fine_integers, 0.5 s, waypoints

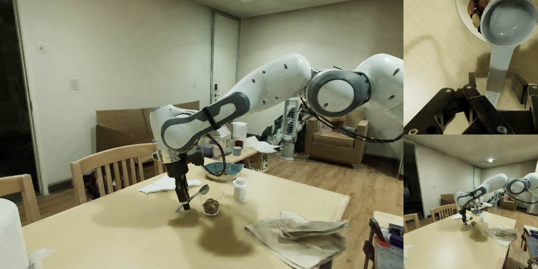R 695 136 32, -21 -14 -97, -57 82 1, 48. Camera 235 757 458, 53 -82 -22, -84 -55 2
69455,13568,3202,8692,-27607,1042,4824

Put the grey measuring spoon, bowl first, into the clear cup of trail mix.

69510,13609,3124,8611,-27734,1017,18
